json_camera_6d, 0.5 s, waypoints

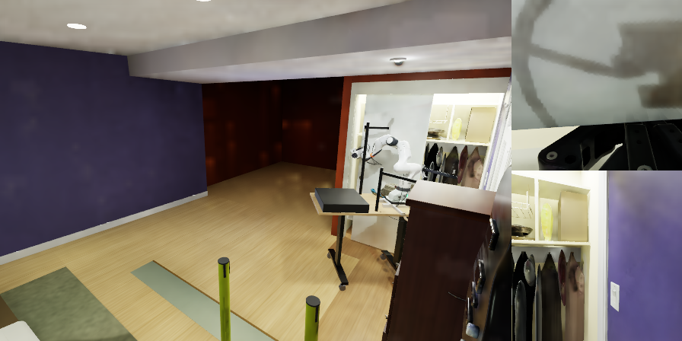R 1347 -220 3411, 49 -12 86, -4 99 16, 0. Camera 1067, 0 -96 -26
{"arm": {"position": [1.347, -0.220, 3.411], "rotation": [0.868, 0.119, -0.482, -0.045, 0.986, 0.163], "gripper": 0.000}}

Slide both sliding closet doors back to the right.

{"arm": {"position": [1.395, -0.211, 3.374], "rotation": [0.853, 0.228, -0.470, -0.167, 0.972, 0.167], "gripper": 0.000}}
